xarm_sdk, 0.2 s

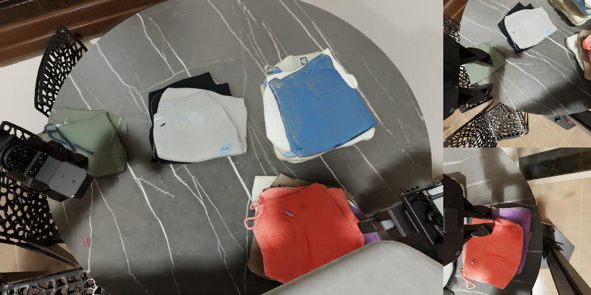R 243 -293 126, 7 13 -99, -28 95 10, 7. L 404 358 223, 9 -5 -99, -85 52 -10, 46. Camera 164 62 844, 41 -5 -91, -12 -99 0
right.set_servo_cartesian([243.2, -293.2, 126.4, 174.1, 6.1, -164.4])
right.set_gripper_position(60)
left.set_servo_cartesian([404.3, 357.5, 222.8, -174.1, 0.0, -121.3])
left.set_gripper_position(427)

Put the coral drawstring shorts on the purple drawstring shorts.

right.set_servo_cartesian([245.9, -302.1, 122.4, 174.6, 6.7, -164.6])
right.set_gripper_position(0)
left.set_servo_cartesian([404.2, 357.6, 222.5, -174.1, 0.0, -121.4])
left.set_gripper_position(424)
